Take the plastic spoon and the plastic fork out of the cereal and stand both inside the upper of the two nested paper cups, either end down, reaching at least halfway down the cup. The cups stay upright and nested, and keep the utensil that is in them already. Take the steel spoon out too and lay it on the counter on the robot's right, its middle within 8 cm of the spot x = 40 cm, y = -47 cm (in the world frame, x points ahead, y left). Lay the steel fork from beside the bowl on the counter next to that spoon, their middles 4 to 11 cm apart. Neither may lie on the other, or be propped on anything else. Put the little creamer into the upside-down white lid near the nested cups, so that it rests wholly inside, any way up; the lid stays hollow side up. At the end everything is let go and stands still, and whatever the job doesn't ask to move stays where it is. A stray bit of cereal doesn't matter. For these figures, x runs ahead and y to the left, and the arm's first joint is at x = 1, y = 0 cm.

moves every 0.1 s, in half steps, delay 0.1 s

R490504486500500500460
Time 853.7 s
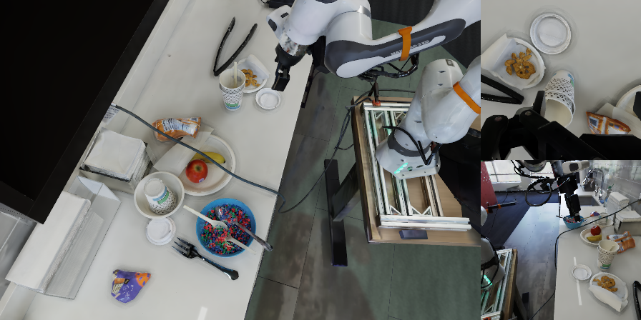C563 R522692417480596520488518402088e651606389

R481506474500500500460
R461514446498502501460
R440518423498504499460
R414522395493508498463
R396528375490512494472
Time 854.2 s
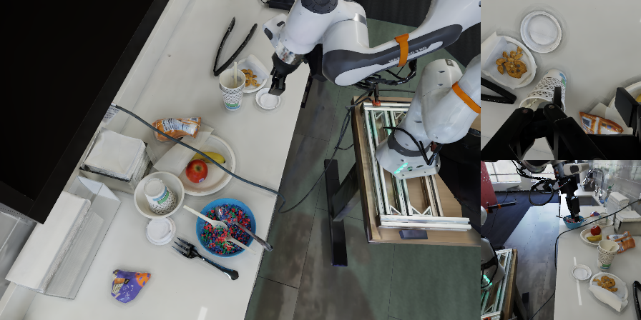C563 R518694408481596520487518402049e645606388

R385532365485516492482
R383536364485518490491
R383536364482522486500
R384536361481524482500
R384534359480526480500
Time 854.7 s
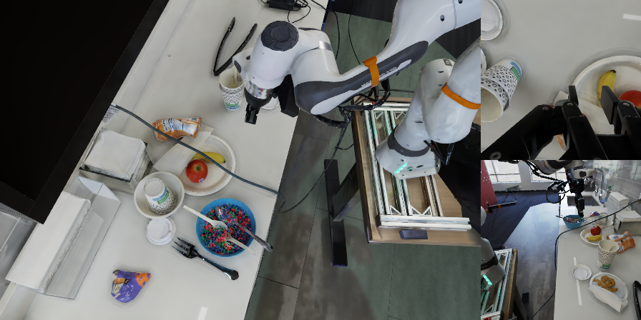C563 R498701380487598513477510403030e621607388

R381534358480526480500
R381536358482526480500
R381538358482526478500
R383538357484526479500
R383538357484524479500
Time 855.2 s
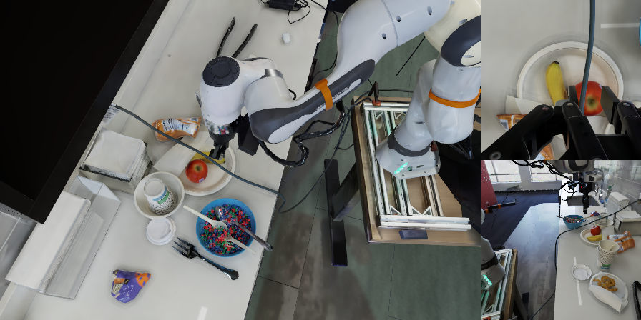C563 R481708358497600505466503406030e596617386

R387534365487522481500
R393532369487520483500
R407526390490516486500
R419522408491514490500
R440512437494510493500
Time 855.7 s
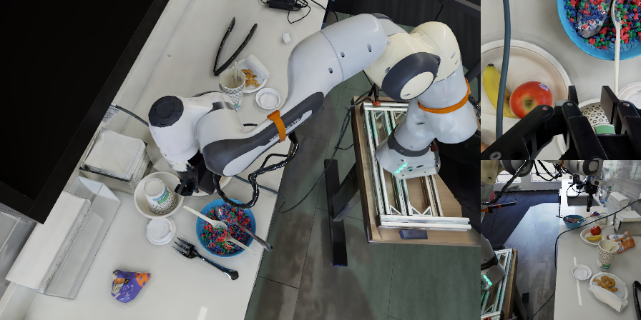C563 R464715334506600498457501410030e574636379

R456504460497508495500
R472496479499506496500
R483490490
R490490494
R495490497
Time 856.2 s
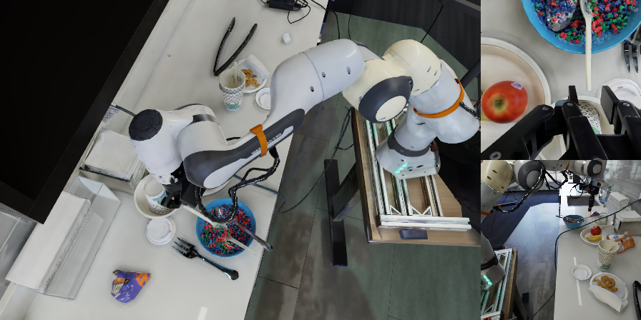C563 R460717331507600496456500410030e567646375

R499490498
R502492499
R500494500
hold
hold
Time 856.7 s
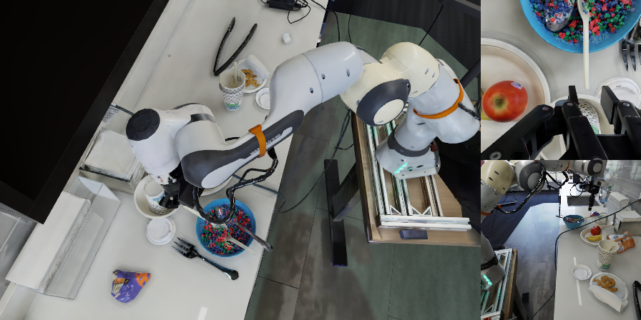C563 R460715330508600497454501411030e567648375

hold
hold
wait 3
R501512498501498502500
R498526494
R497554490502494506500
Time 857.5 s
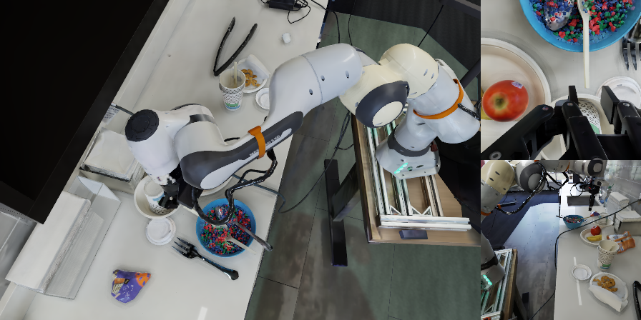C563 R459717330508600497454501411030e566649374

R494580485503490510500
R494586487503492510500
R498582492504492507500
R500564500503494505500
R499548502502496506500
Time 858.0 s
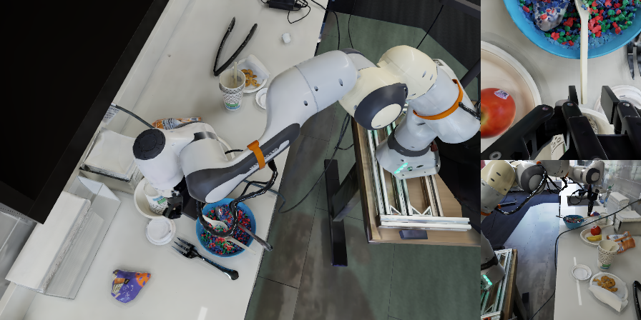C563 R459730328507600498456501410030e566650373

R497530503500496506500
R497520503500496506500
R499510502500496506500
R499506504501496504500
R499504504501496504470
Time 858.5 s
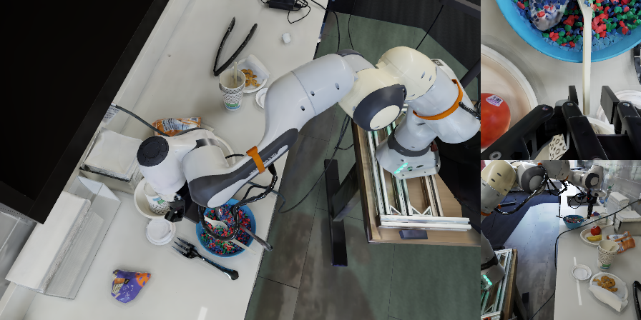C563 R459734327506600498457501410029e566650373

R499502504501496504470
R499502504501496504472
R501500504501496504482
R503498503501496502491
R503496503501498502493
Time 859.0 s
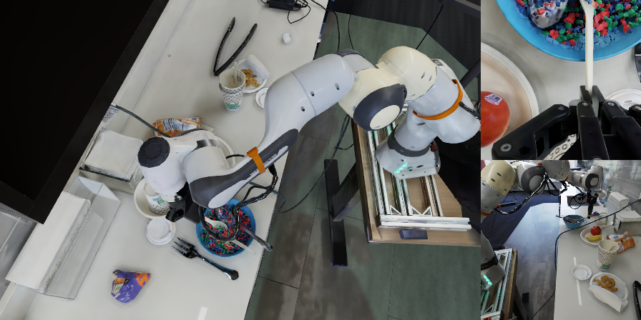C563 R458734328505600499457501410007e566650373

R503498503500498500493
R503498503500498500493
R503498503
R503498503
hold
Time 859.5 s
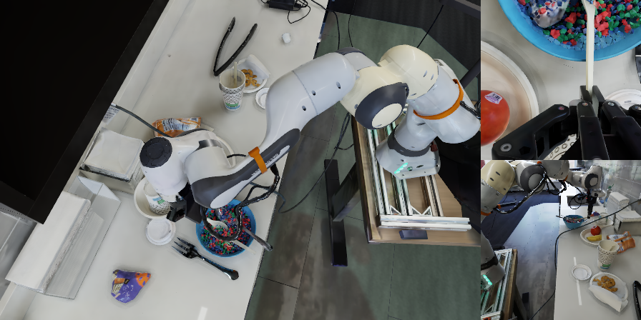C563 R459734328504600499458501409007e566649374

hold
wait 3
R498482501
R498466501
R498438501500504500493
R498414501503506497493
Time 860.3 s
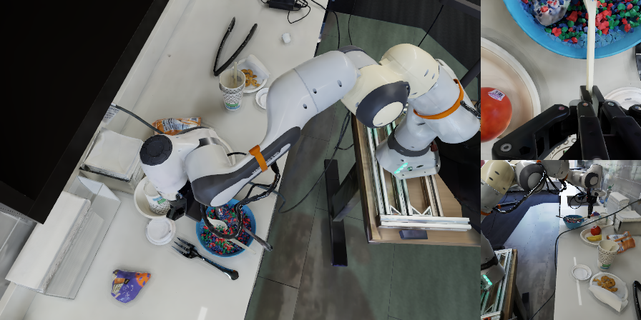C563 R458729329503600499458501409007e568647374

R511402511507510496493
R521400523512516497493
R542400549520524497493
R561398575529534499493
R578398599535540499493
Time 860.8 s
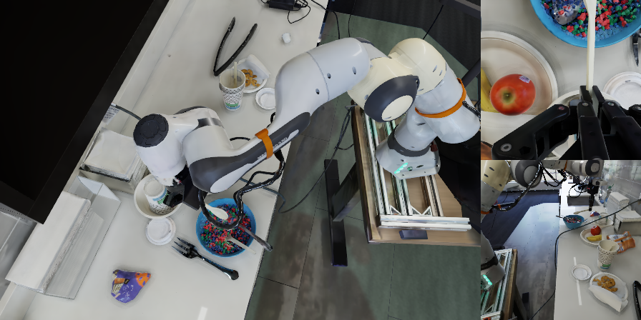C563 R461712336504600505452507413007e572640375

R591400614542546501493
R596406627544550503493
R596414634547552506493
R593426639550554509493
R587432640551554513493
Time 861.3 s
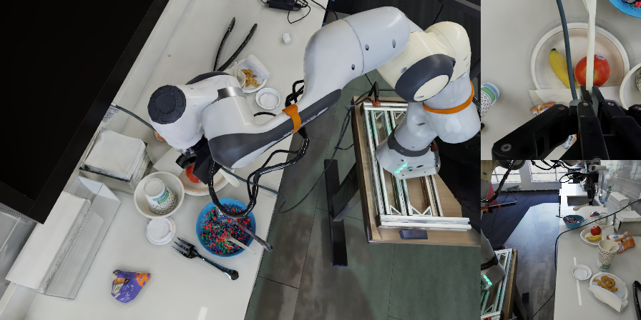C563 R475694361506595530430526434007e584626378

R579438642552554517493
R573438642553552521493
R563440645552550525493
R556440647553548529493
R544444648552546532493
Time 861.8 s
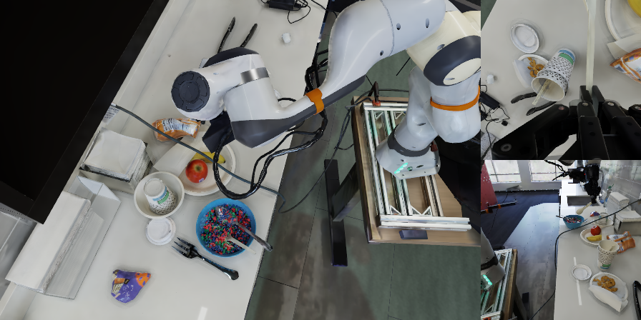C563 R486683392509581558411533468007e595617381

R535446646550542532493
R525450647548538533493
R517454649547536535493
R505468652545532536493
R494480655541528537493
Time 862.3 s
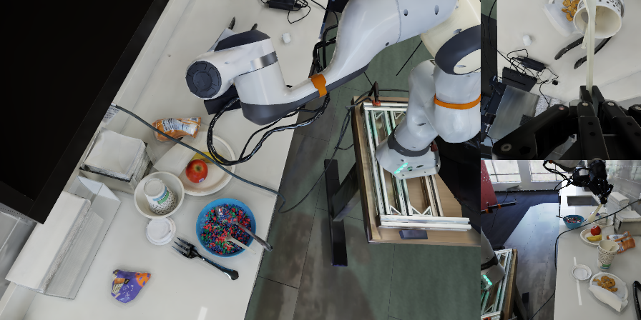C563 R492673424513561578402521500007e600614385

R481506640534520534493
R473524625529514532493
R472540580523510525493
R468550544518506520493
R467542509512504515493
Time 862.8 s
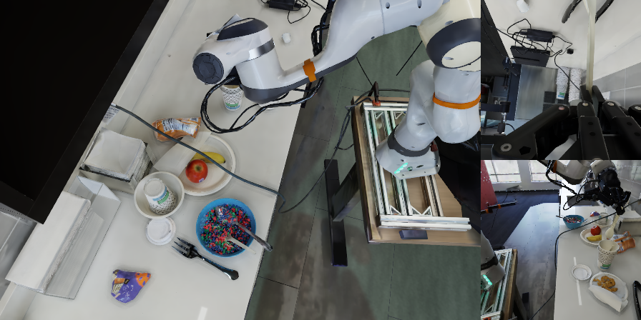C563 R493678448514549586401507512007e600614389

R467528492510502514493
R468512488507500512493
R468500488505500511493
R470496487503500510493
R470494487503500510493
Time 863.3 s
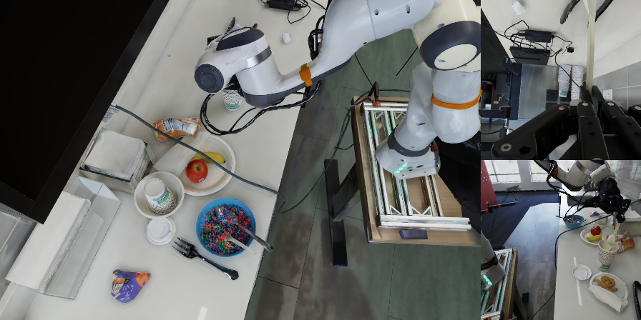C563 R492682449514547587401505513007e598615389

R470494487503500510493
R472494487504500507493
R477496490
R484498494
R491500498
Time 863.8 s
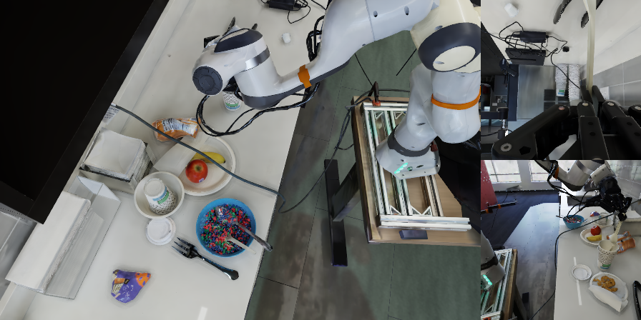C563 R489681447511546588401500513007e597615388

hold
R503498503
R507496502
R509496504
R509496504
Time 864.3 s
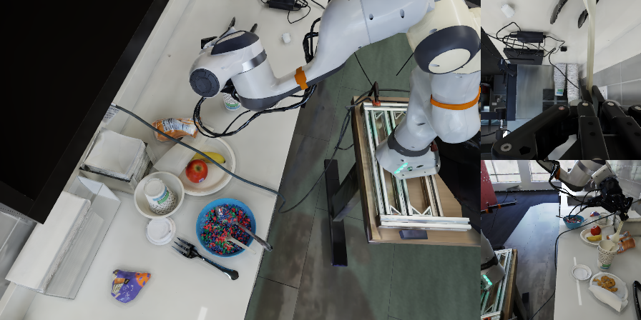C563 R487681447511546588401500513007e595616388

R507498502
R505498503
R504498501
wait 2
R501514498
R501528496
R502558491
R501584487
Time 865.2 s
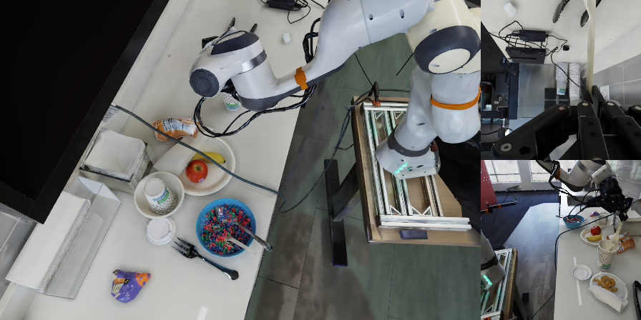C563 R489682447513545588401501514007e594617388

R497604482
R492614479
R491602482
R491588484
R490570486497496503494
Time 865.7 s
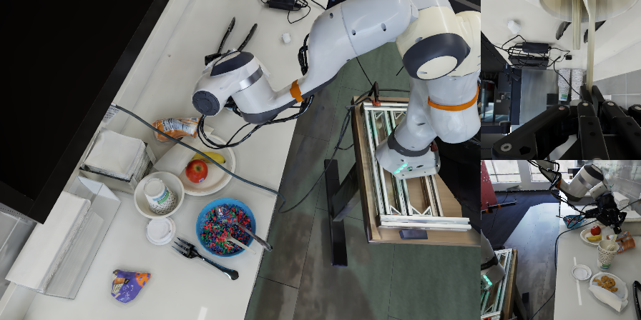C563 R489700445514544589401502515007e590620386

R492560486497496503494
R493548488497496503494
R493540489497496505494
R494530491497496505494
R494522491497496503494
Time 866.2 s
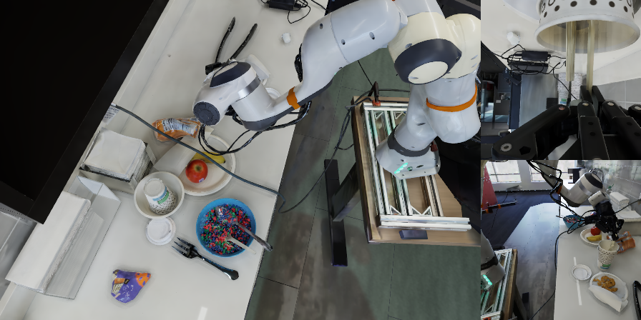C563 R489705444514544589401502515007e587622386

R494518491497496503524
R494516491497496503524
R494514491497496503523
R494514491497496503514
R497512495497498503505
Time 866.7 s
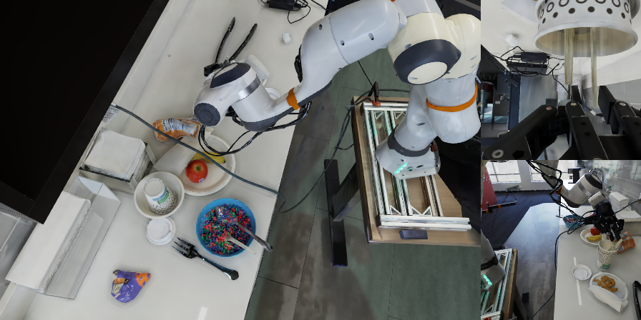C563 R488706444513545588401501514030e587622386

R499510496
R501506498
hold
hold
hold
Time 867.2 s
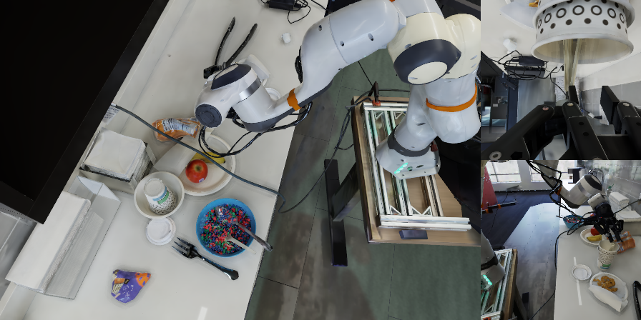C563 R488708443512546588401500513030e587622386

hold
R499484490
R498472478
R497440464498496492500
R497412451494490485500
R503402435490482470495
R512404422487478458495
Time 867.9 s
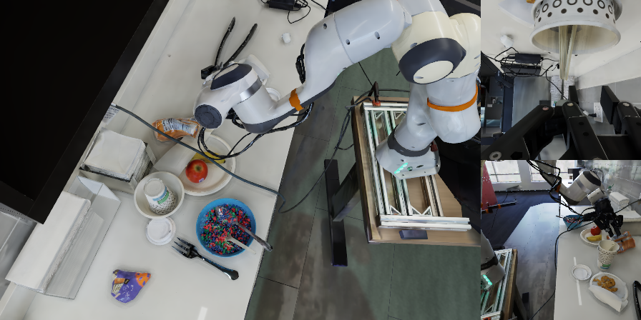C563 R485700438508547588400504507029e590620385

R524430394482466441500
R530456372479456429500
R535480360478446419500
R537494360477440415500
R540504371479436414500
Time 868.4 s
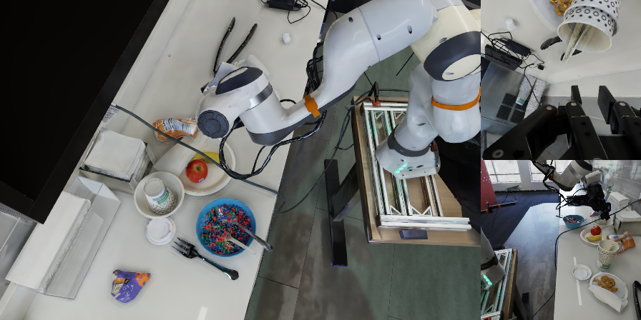C563 R487693414503556583412540476025e596616382

R543510381481432414500
R543512389484430415500
R542516394484428417500
R541516396485424419500
R537518397485422421500
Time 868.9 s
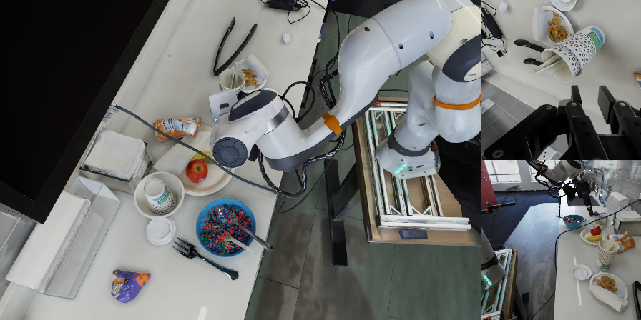C563 R492697390497564577460570440025e600614380

R533520398488418425500
R529520401489416426500
R528522402490414430500
R528520402492412432500
R528520402493412434500
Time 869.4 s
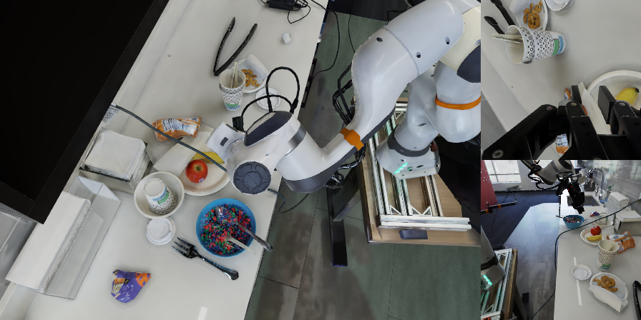C563 R496702370489572569527569433025e603613377

R528518402495410435500
R527518400498408436500
R527518400500406440500
R526518398501406442500
R526518396503406443500
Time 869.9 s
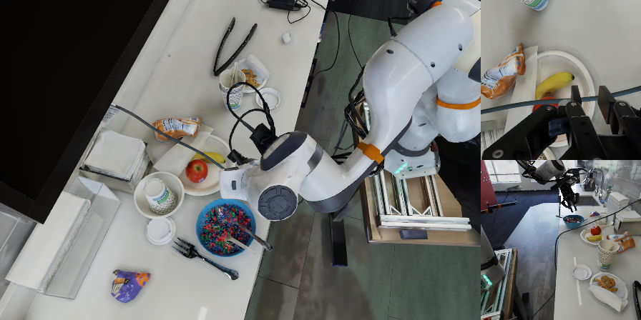C563 R500706349481578559581547465025e605613375

R525518394504404447500
R522520390507402448500
R523526384510402452500
R522528380512402453500
R521534370515400455500
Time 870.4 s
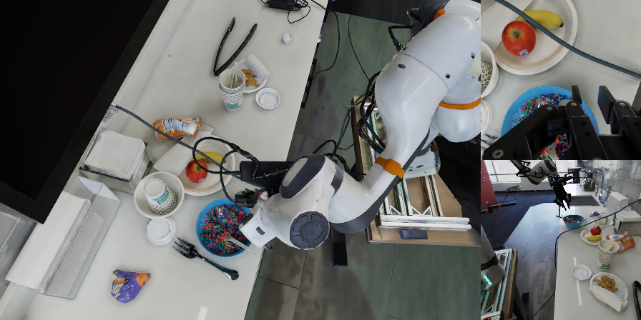C563 R506710328472583549595519524025e605613373

R519538362515400457500
R513538356517404462500
R508536351518408466500
R499532366516424475500
R496530383513440480500
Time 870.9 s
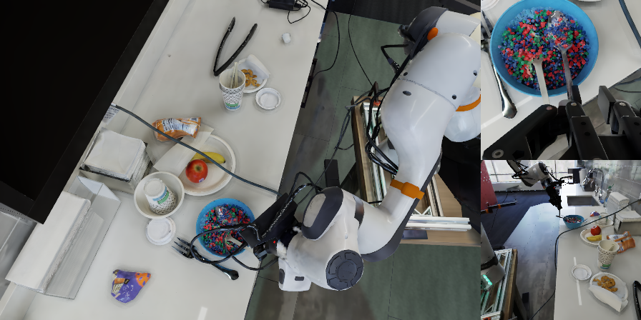C563 R513716302465586538567495574025e603616367

R488522416509460487500
R483514444506474490500
R479506468505484495500
R479500483503490497500
R482498488503494497500
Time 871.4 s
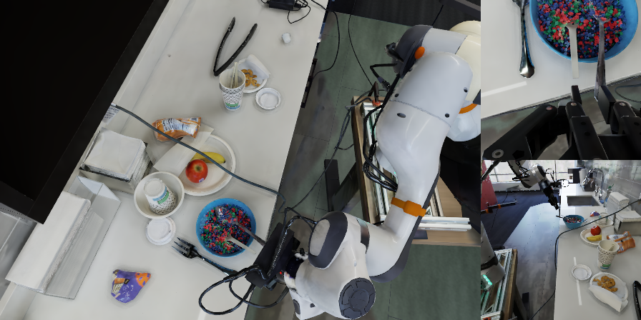C563 R513719292463586535554489584025e599620363

R485498490503496497500
R485498492
R487498491
R490498494
R494498500
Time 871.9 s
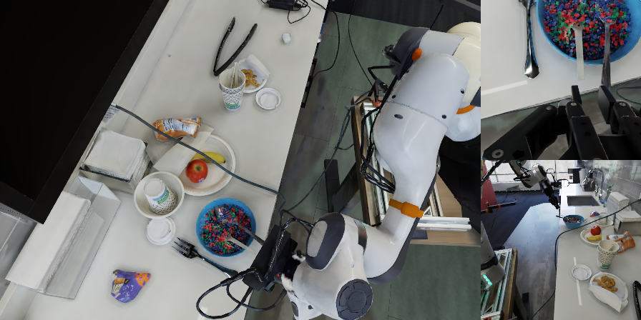C563 R511719291463586535552488584025e598621363

hold
hold
hold
hold
hold
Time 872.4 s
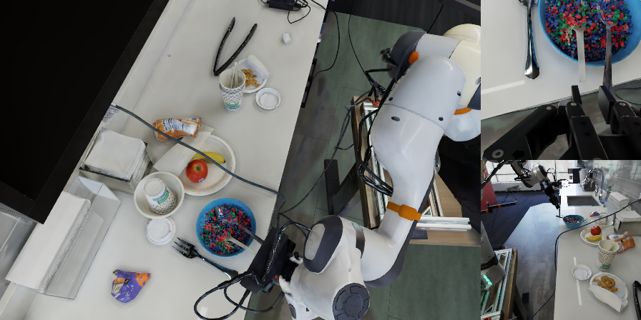C563 R511719291464586536552487584025e596622362

hold
R494514510
R488528516501500504500
R480552526502500506500
R475572531502498508500
R478574527500500506500
R483566521496502507500
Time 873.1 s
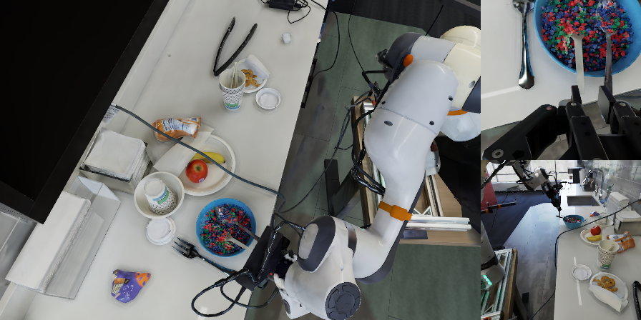C563 R507726296462584539551484584025e595623361

R487552514493502506500
R490542509493502504500
R493532506493502504500
R495528505493502504500
R499520502491502505500
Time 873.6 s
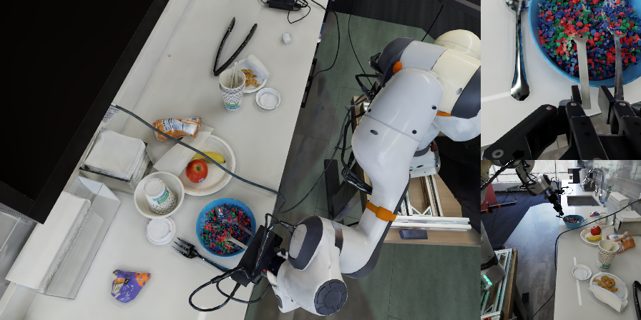C563 R504733299461583540551483584025e592626361

R502516499490502503500
R504512499490502503500
R504510499492502502500
R504510499492502502475
R504510499492502502475
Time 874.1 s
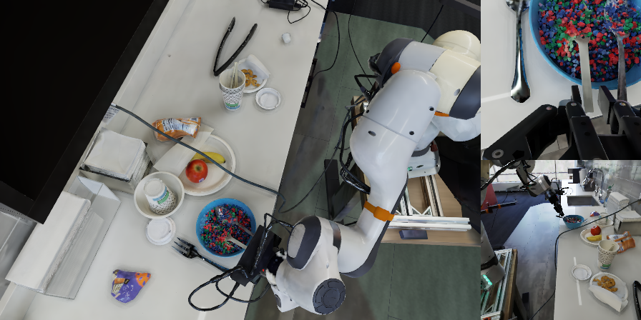C563 R504734298461583539551484585023e591626361

R504508501492502502477
R503502503494502502487
R503500503496502501492
R505498503498500501492
R507498502500500500492
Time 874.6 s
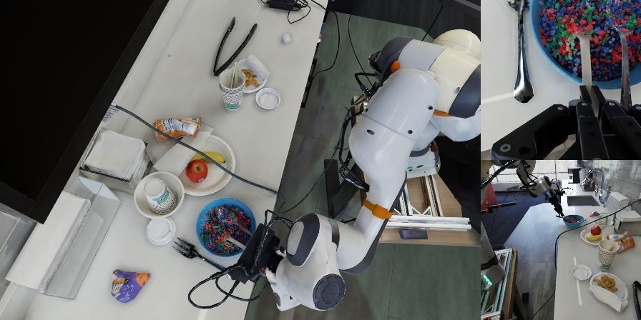C563 R504735298460584537552488584008e592625361

R507498502
R504498501
R504498501
hold
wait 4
R502482499
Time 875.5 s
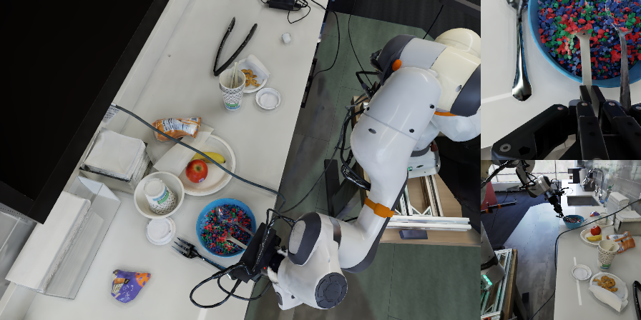C563 R505735298460584537552488585008e593624362

R503466497
R509432495498502501492
R515404494496504499492
R519386509489508499492
R522378527485508500492
R527378571479512499492
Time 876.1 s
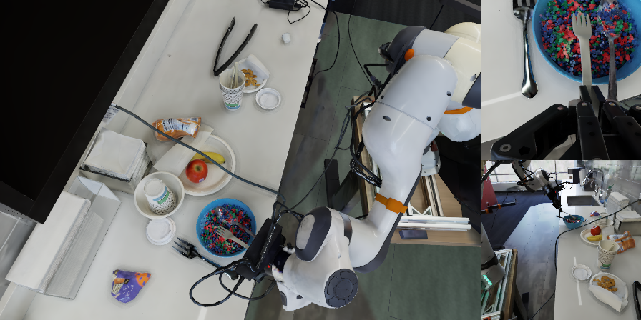C563 R506720297460585533556494583008e600619366

R531382608473514499492
R531398641465516499492
R531412662459518501492
R528430675455522502492
R527440679451524503492
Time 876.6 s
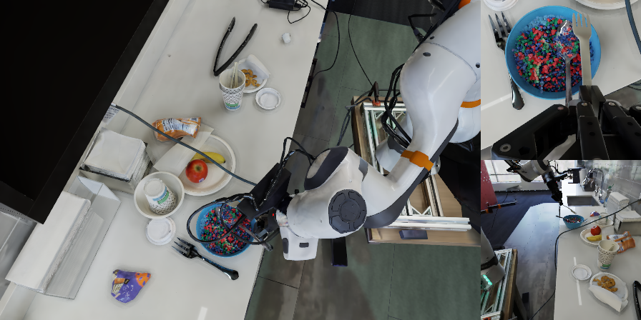C563 R510703320465592519568511573008e620608379

R524450676449526501492
R523456670447526502492
R517458665446528498492
R514460662443528497492
R507458658443528495492
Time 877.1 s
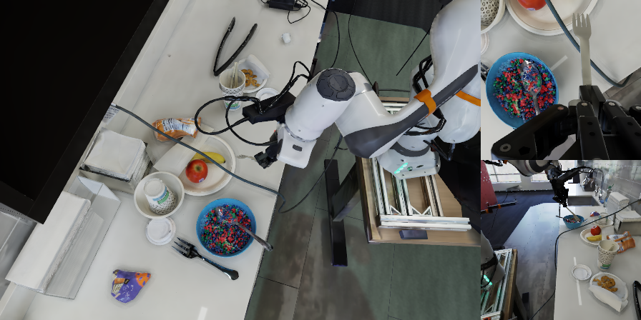C563 R514697354470595496583528548008e643605391

R502456655443528495492
R500454653442528491492
R499452651443526486492
R495448650444524484492
R486442651447524481492
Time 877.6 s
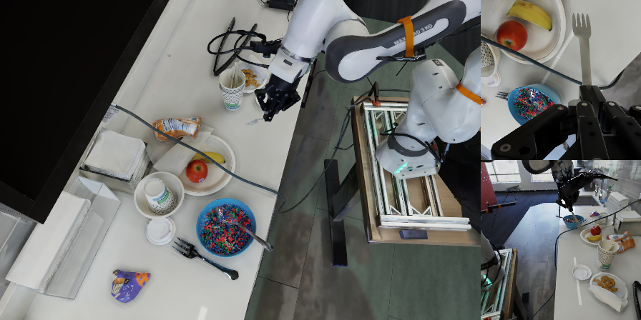C563 R516692387473591469594533513008e649606399

R474438652449522480492
R461440657451520480492
R441444661455518479492
R426448665459516478492
R399452657465512476492
